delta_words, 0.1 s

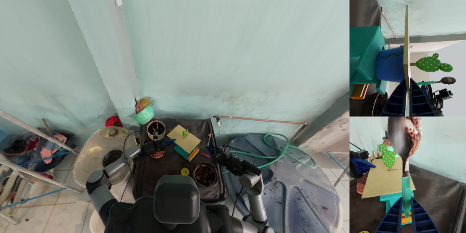R 240 824 459, -60 24 76, 79 0 62, 13. L 10 872 539, 93 1 37, 2 -100 -3, 4. Camera 1063, 1 75 66, 100 -1 0

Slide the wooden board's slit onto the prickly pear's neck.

R right 0 tipaway 0 close 13 L right 3 away 3 tipaway 0 close 4
